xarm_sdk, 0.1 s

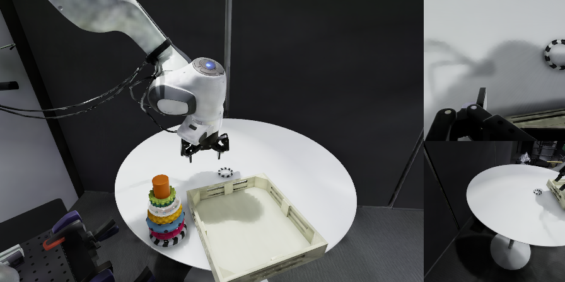R 586 -24 120, 20 28 -94, 84 -55 1, 88. Camera 185 -484 536, 60 63 -49, 72 -69 0
arm.set_servo_cartesian([586.3, -24.2, 120.2, 179.2, -20.3, 57.1])
arm.set_gripper_position(850)

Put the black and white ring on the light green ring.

arm.set_servo_cartesian([625.9, -22.4, 86.3, 180.4, -20.4, 56.3])
arm.set_gripper_position(849)
